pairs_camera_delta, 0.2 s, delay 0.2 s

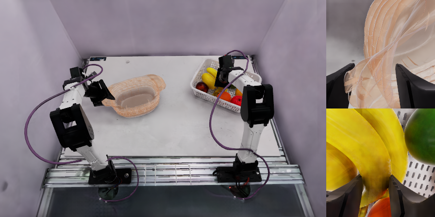R 339 -133 1103, 20 -4 98, 96 19 -19, 31. L -286 -45 997, 37 4 93, 82 -48 -31, 52. Camera 949, -2 -51 -86

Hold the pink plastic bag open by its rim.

R: position x=+1 y=-1 z=-1 rotation rx=-0.5 ry=+0.3 rz=+0.4 grip=-31 | L: position x=+0 y=+0 z=+0 grip=-41
